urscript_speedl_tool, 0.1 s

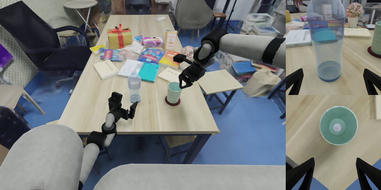R 204 440 510, -18 96 20, 72 -1 69, 64. L -72 523 478, 48 7 88, 88 2 -48, 88. Base. Camera 608, 0 71 70, 100 0 0

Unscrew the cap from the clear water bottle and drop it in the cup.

speedl(in_tool([0.000, 0.000, 0.000, 0.00, 0.00, 0.00]), a=5) # right
rq_move(72) # right
speedl(in_tool([-0.004, -0.015, -0.006, 0.03, -0.02, -0.04]), a=5) # left
rq_move(0) # left
set_base([0.000, 0.000, 0.00])
